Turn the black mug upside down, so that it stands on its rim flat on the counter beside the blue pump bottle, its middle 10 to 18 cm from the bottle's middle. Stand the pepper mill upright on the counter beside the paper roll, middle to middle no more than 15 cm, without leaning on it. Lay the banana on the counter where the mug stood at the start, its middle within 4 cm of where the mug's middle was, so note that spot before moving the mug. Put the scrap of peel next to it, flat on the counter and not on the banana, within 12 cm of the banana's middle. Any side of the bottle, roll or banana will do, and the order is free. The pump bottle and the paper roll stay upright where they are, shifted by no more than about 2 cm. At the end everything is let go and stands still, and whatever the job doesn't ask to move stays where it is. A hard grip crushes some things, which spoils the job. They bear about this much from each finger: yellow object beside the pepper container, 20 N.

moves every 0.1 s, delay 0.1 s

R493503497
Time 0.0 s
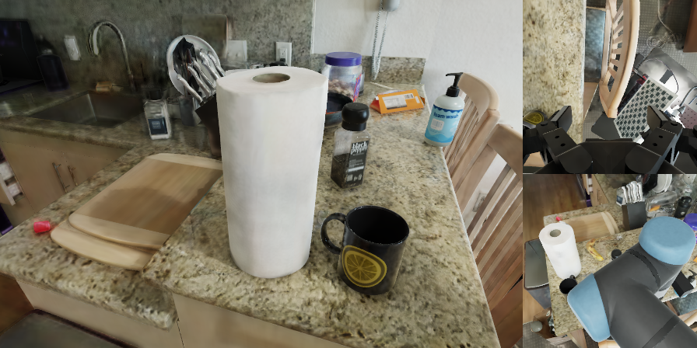C531 R616519359500600500597500474085

R486507494500501500500
R468516485500504500500
R455523478500507500500
R442530471499511500460
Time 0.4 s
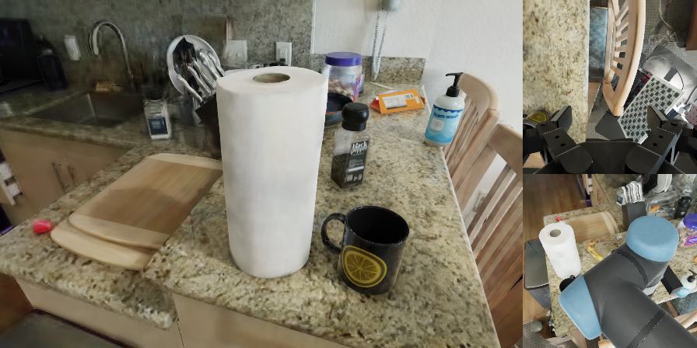C531 R606523355500600501595500470085

R438533470499513500460
R435535468499515500460
R435536468499516500468
R437536468499517500484
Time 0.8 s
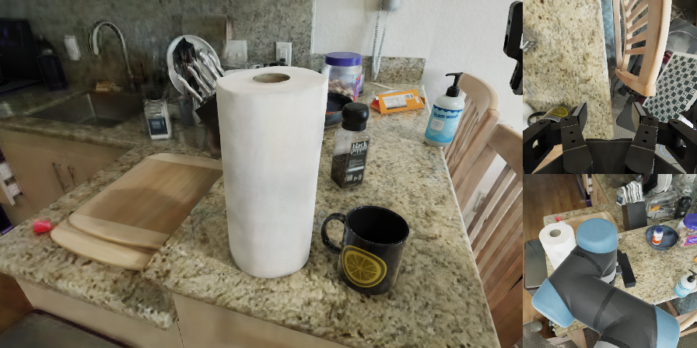C531 R583534344500600501588501453043

R437537469499517499493
R438538468500515499500
R438540468500514499500
R443539471500512500500
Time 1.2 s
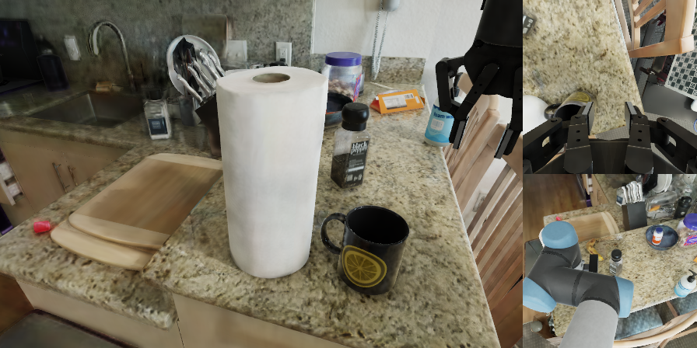C531 R560547334500600501577501437036

R448539474499510500500
R466531483499506500500
R479525489499504500500
R494513496
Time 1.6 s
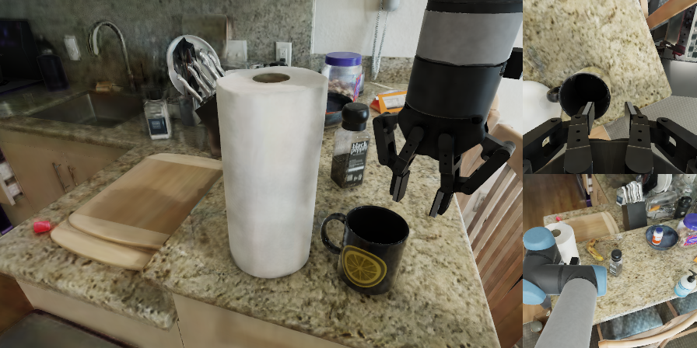C531 R545558327500600500571500430036

R498507497
R502502498
R501502498
R501502498
R501502498
R501501498
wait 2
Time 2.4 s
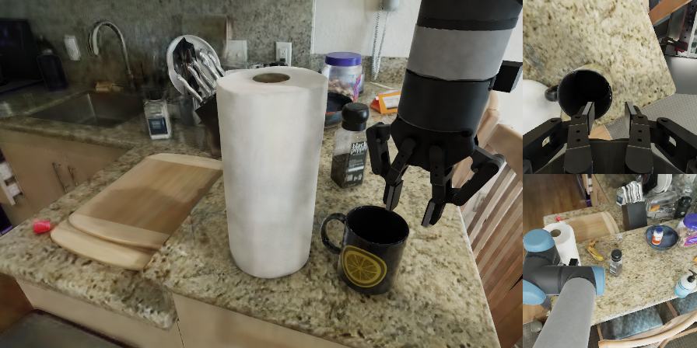C531 R544560326500600500570500429036

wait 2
R502507501500498499500
R503513502500496500500
R504523503500492500500
R504528503500490500500
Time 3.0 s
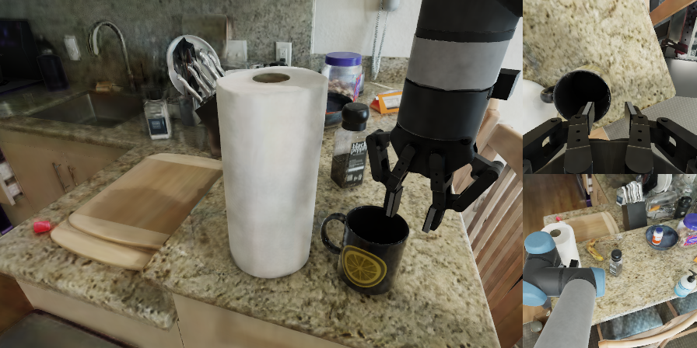C531 R545564326500600500574500432036

R503529503500493499500
R502525502
R501518502
R501512501
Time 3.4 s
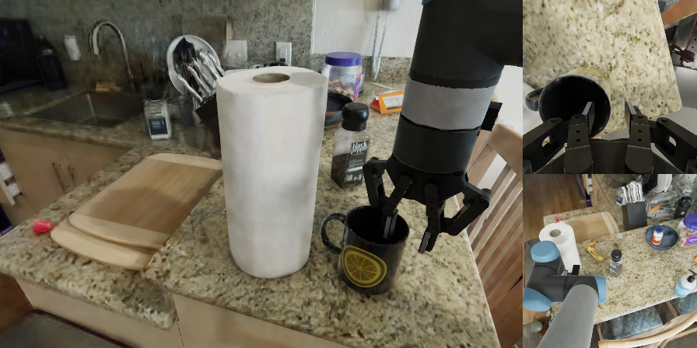C531 R546573327501600500578499437036

R500506502500500500464
R500502501500500500464
R500501502500500500466
R500500501501500500481
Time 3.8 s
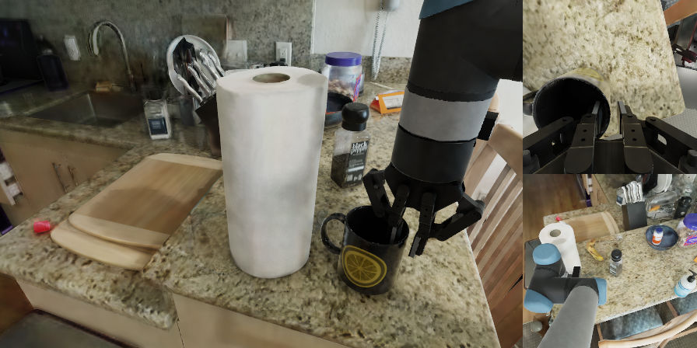C531 R546574327501600500578499437005

R500500501501500500495
R500499502501500500495
R500491502501500500495
R501482501
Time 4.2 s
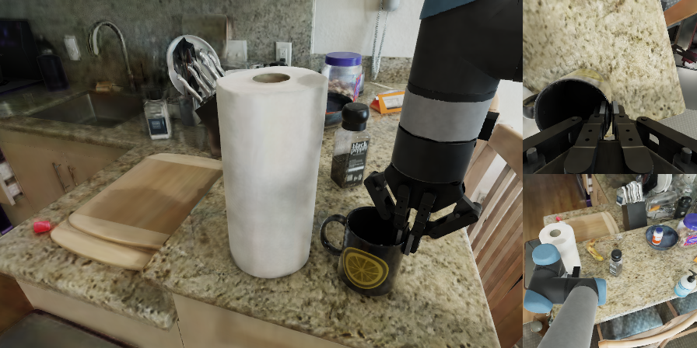C531 R546573327501600500578499437005

R500475502
R499474502
R498482503
R498490503
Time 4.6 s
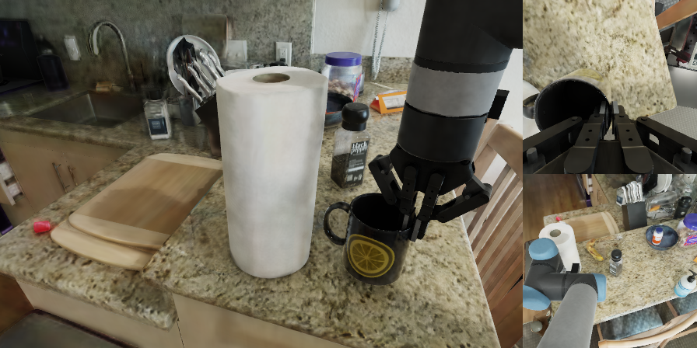C531 R547566326501600500578499437005

R498496503
R498496503
R498497502
R499498502
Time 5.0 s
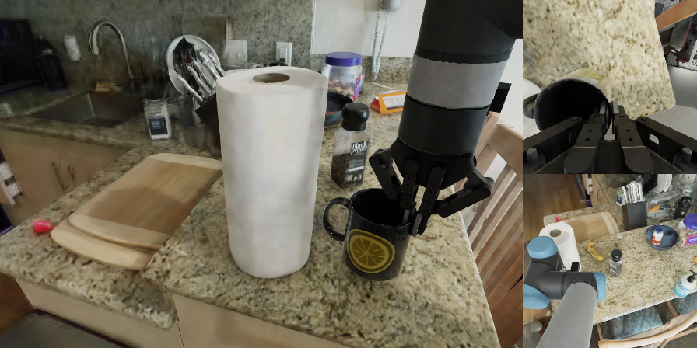C531 R546566327501600500578499437005

hold
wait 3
R505495499500502501495
R509490498500505500495
R523489495500514500495
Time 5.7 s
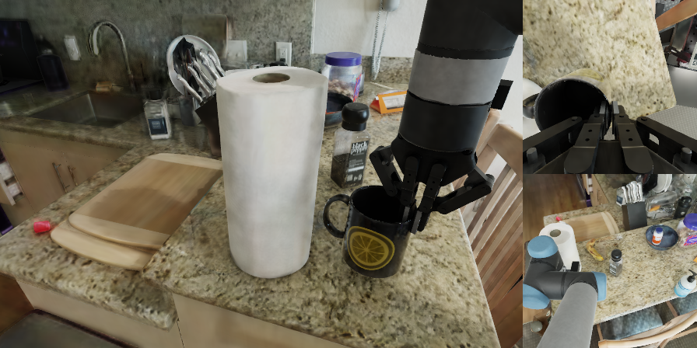C531 R547564327500600501576500435005

R533492492499522500495
R539499491499528500495
R536505492499528500495
R528516493500524499495
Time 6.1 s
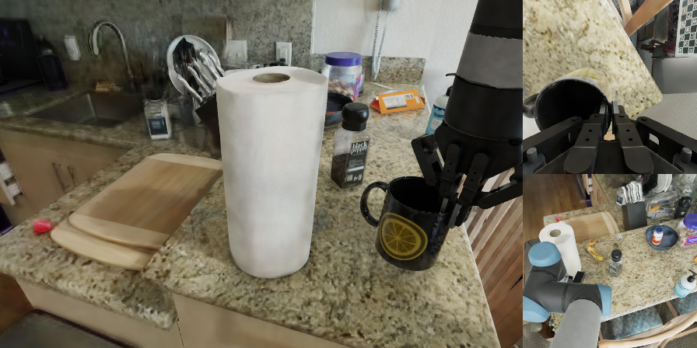C531 R561563324500600500550500413005

R521523495500520500495
R510527496500512500495
R505527498499507500495
R502521498
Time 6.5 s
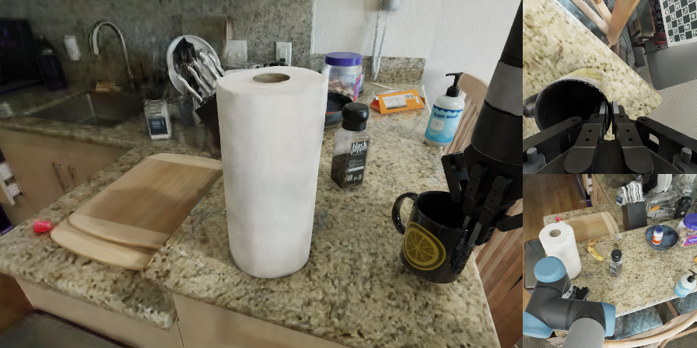C531 R564570323500600501537501407005

R502516498
R502508498
R502506498
R502504498499500499530
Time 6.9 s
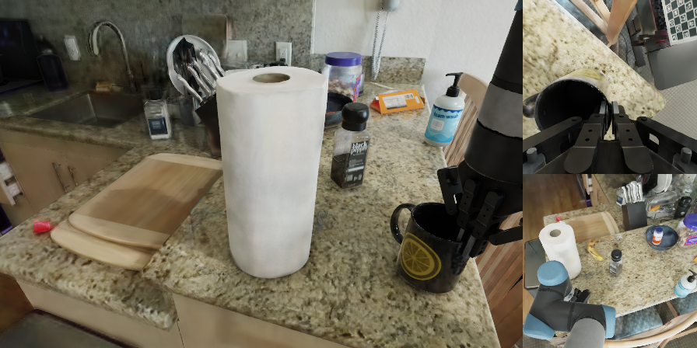C531 R564573324500600500536501407005

R502504498500500499530
R501504498500500499530
R501503498499500499518
R501502498499500500505
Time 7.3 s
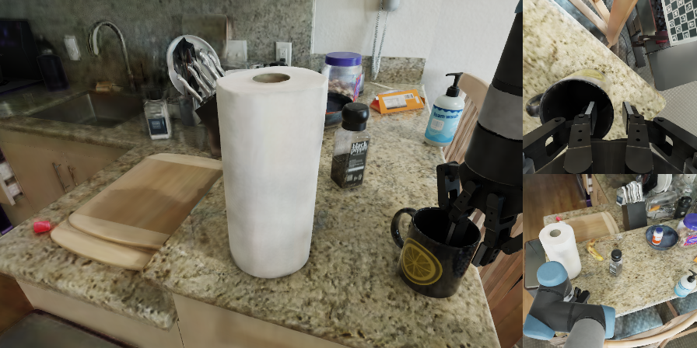C531 R564573323500600500536500407035

hold
hold
hold
hold
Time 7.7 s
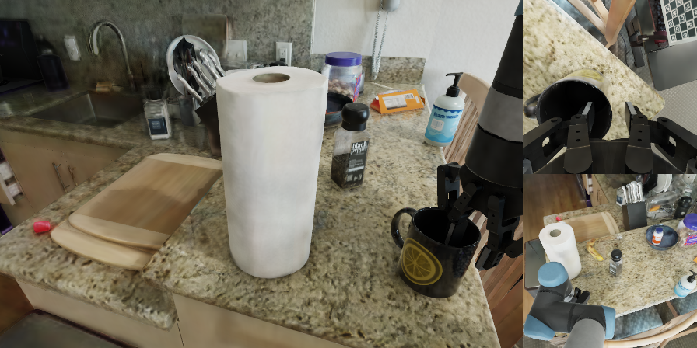C531 R565574323500600500536500407036

R500493500
R500485500
R499471502499506497500
R499464503498512495500
R495462512496523489512
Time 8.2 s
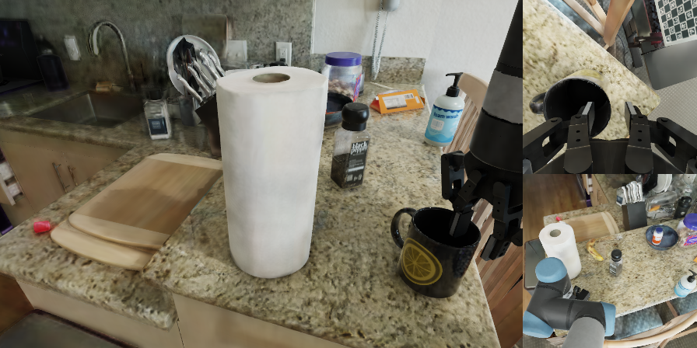C531 R564564324505600498527496404036

R493467518494530486512
R490477526493536483511
R490485527493537483500
R490493529493538483500
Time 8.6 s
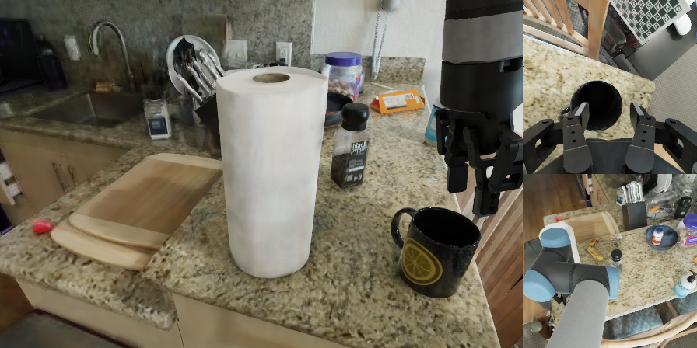C531 R561556332522596483481487403048

R489496529492538483500
R490501528492538482500
R489502529492538482500
R489505530492538482500
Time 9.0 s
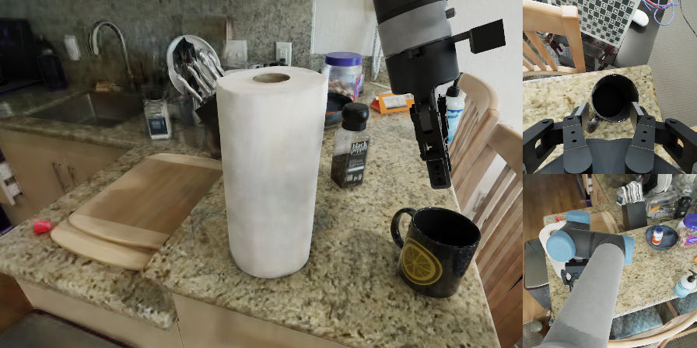C531 R558555341529589464441487421048

R487506531492538483500
R488512529493533485500
R489516526494529486500
R494518515496519491500
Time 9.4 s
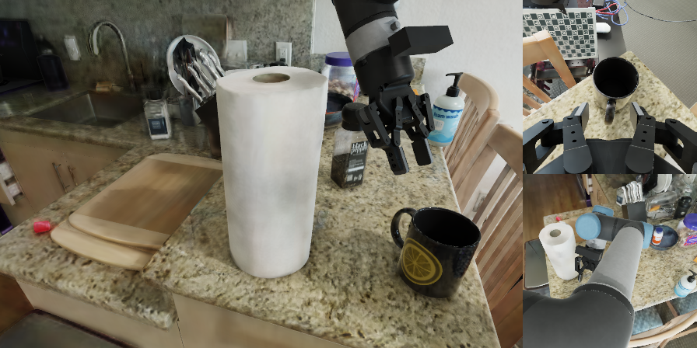C531 R554559351526579444411496454048

R498516504498513494500
R501510499499505498500
R501505499
R501502501
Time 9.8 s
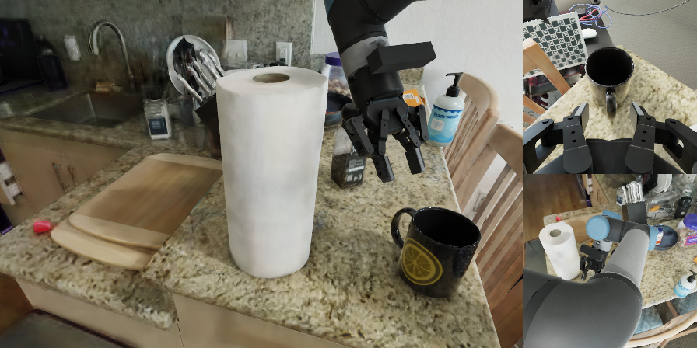C531 R553563352524576440407500464048

hold
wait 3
R500506495
R501512491500498500500
R503521484500496500500
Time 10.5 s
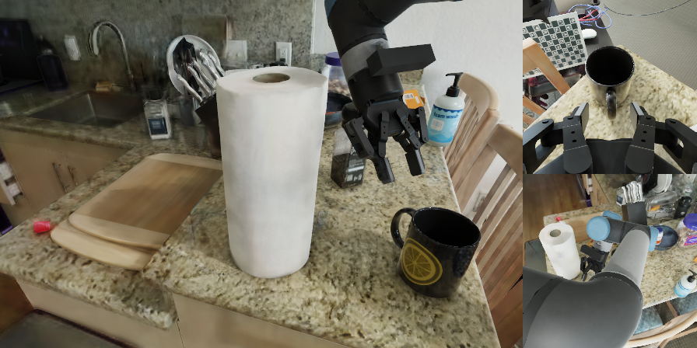C531 R553566350524576440407500463048

R504525481500495500500
R505525481500496500500
R505522484
R504515490
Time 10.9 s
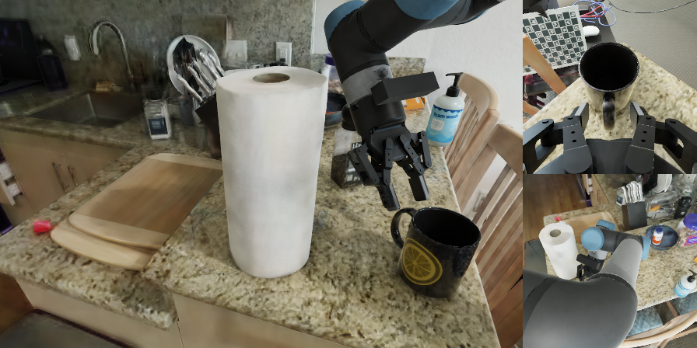C531 R555574345526576441409500459048

R503510492
R501504496500500500460
R501502497500500500460
R500500499500500500460
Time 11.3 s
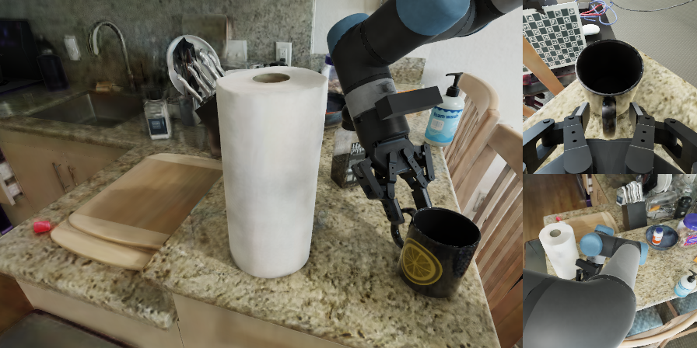C531 R556576344526576441409500459031

R500499499500500500469
R500499499500500500485
R500499499500500500485
R500491499500500500485
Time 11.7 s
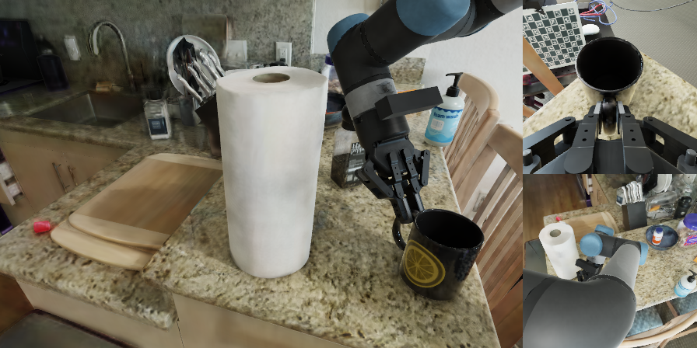C531 R556576344526576441409500459015

R500482499
R500475499
R499474500
R499483501
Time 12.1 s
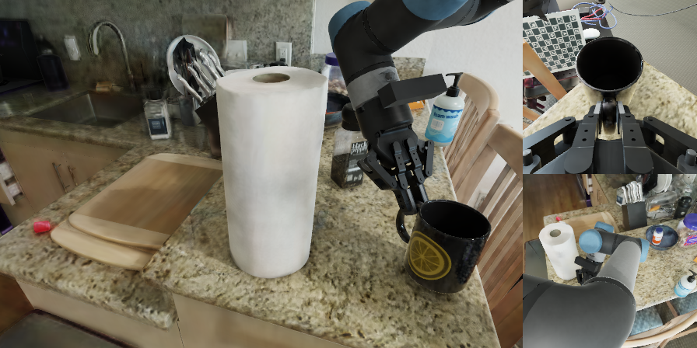C531 R556569343527576441409500459015

R499491501
R499497501
R499497501
R499498501
R499498501
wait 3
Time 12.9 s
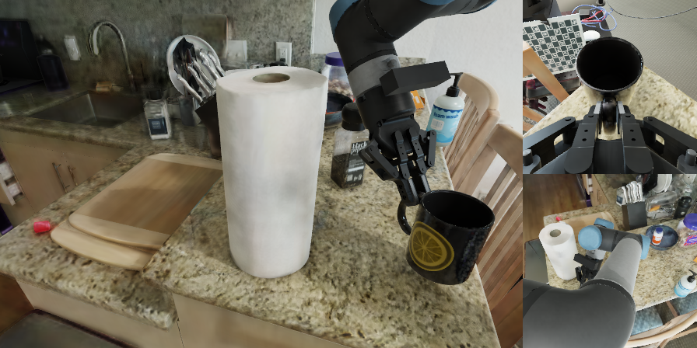C531 R556567343526576441409500459015

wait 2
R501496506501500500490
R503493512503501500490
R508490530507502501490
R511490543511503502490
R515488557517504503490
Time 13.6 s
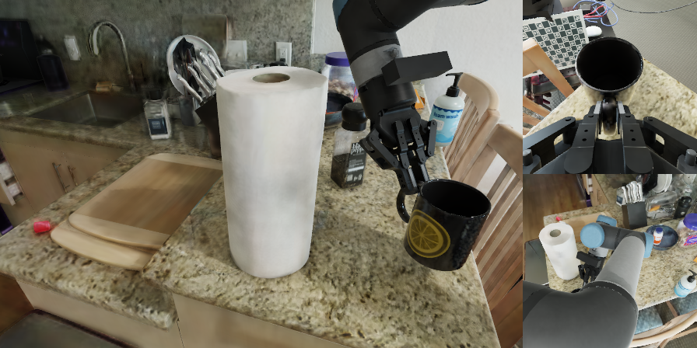C531 R558564352524581446408502461015

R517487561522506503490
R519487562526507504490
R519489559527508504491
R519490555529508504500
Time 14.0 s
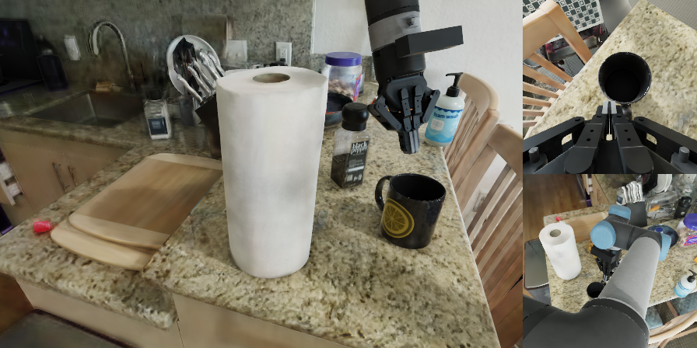C531 R564559374517594472405508470001

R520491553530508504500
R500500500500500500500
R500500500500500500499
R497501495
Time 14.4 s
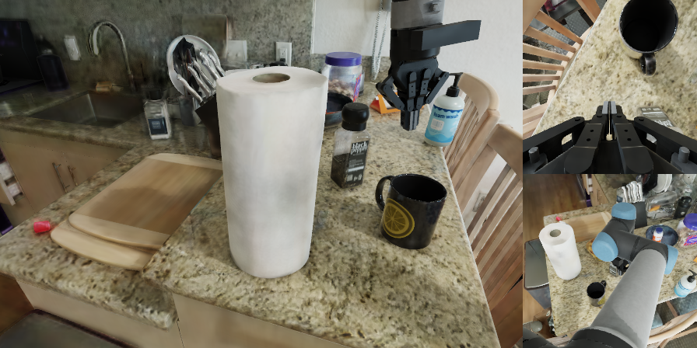C531 R566557382513598486404510475001

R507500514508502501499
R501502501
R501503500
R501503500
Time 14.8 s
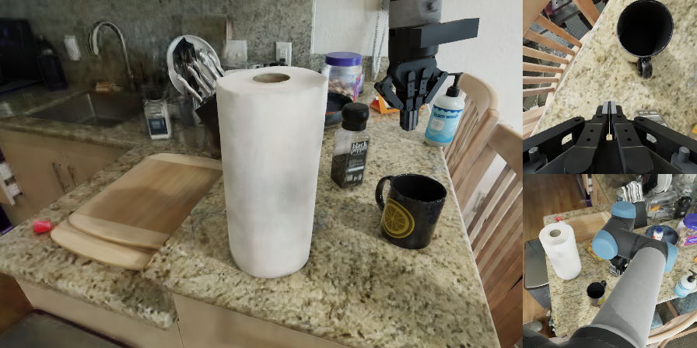C531 R566557384513599490403510476001

R501503500
R501502500
R501502500
hold
R499494501
R498486501
R493482498
R489483493499498500499
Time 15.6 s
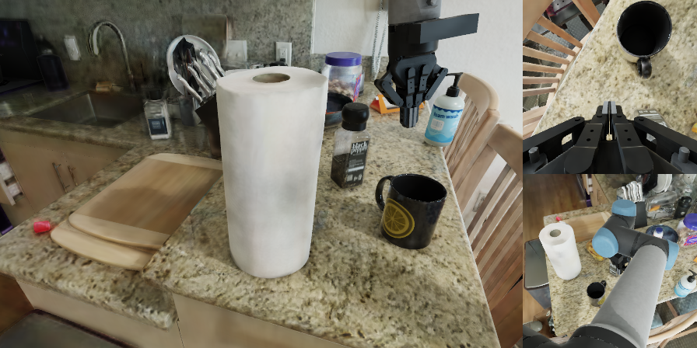C531 R566554384513599489403510476001

R478493481494493501540
R470501471490487502540
R469515467488484503540
R474523469488484503533
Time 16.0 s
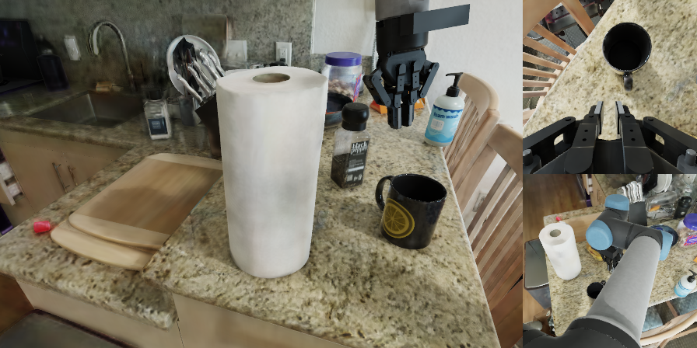C531 R556555374513597479408504461034

R485524479491489502520
R493520487494493501507
R499510495498497500500
R499505497
